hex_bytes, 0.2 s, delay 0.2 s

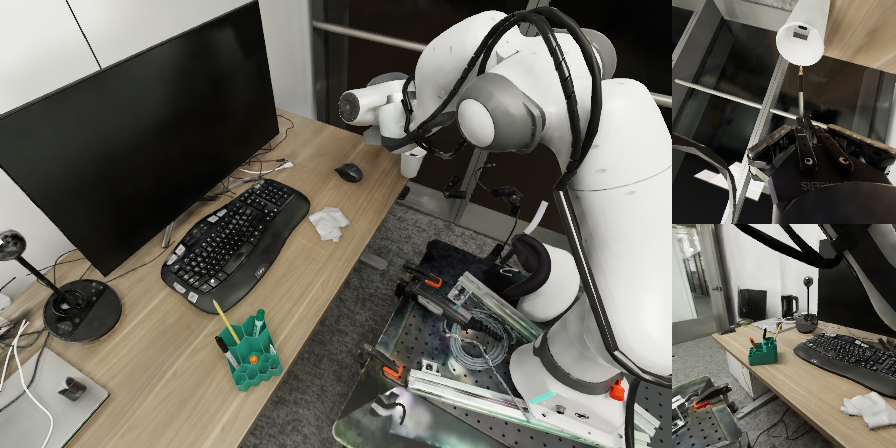R 224 599 995, 57 44 70, -82 31 47, 11. Camera 837, 0 76 65, 100 0 0

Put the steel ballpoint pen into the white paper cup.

7F87F380D80A7F7814FEA
